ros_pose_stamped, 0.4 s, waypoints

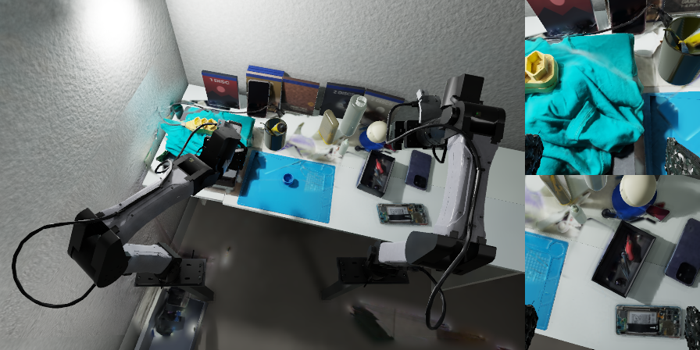R 279 -359 307, 46 1 -89, -1 -100 -2, 94. L 331 127 204, 77 -10 -63, -25 -96 -15, 77. Camera -160 31 946, 47 -1 -88, -1 -100 0
right_pose: {position: {x: 0.2789, y: -0.3586, z: 0.3075}, orientation: {x: -0.972, y: 0.005, z: -0.235, w: 0.008}}
right_gripper: {position: 0.0940}
left_pose: {position: {x: 0.3310, y: 0.1272, z: 0.2039}, orientation: {x: -0.890, y: 0.144, z: -0.432, w: 0.012}}
left_gripper: {position: 0.0767}

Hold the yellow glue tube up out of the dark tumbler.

left_pose: {position: {x: 0.3655, y: 0.0497, z: 0.1861}, orientation: {x: -0.832, y: 0.152, z: -0.534, w: 0.012}}
left_gripper: {position: 0.0660}
